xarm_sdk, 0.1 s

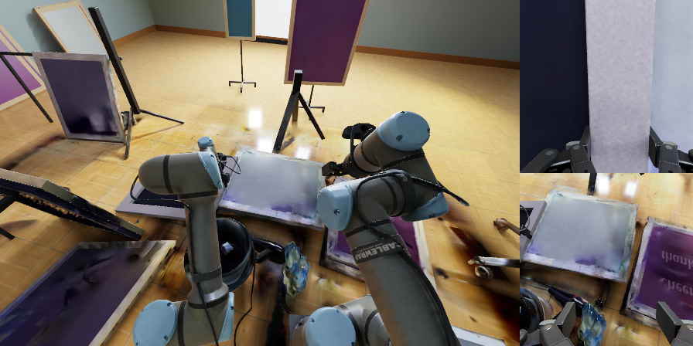R 375 -284 600, 48 1 -88, 3 -100 0, 88. L 731 200 115, -4 -18 -98, -19 -97 18, 59. Camera -109 -35 1099, 70 1 -72, 4 -100 2
right.set_servo_cartesian([375.3, -283.9, 599.6, 179.8, -28.7, 1.6])
right.set_gripper_position(850)
left.set_servo_cartesian([730.6, 199.8, 115.2, 169.5, 0.3, -11.0])
left.set_gripper_position(576)

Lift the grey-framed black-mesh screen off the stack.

left.set_servo_cartesian([730.6, 199.6, 118.8, 169.4, 0.3, -11.0])
left.set_gripper_position(185)
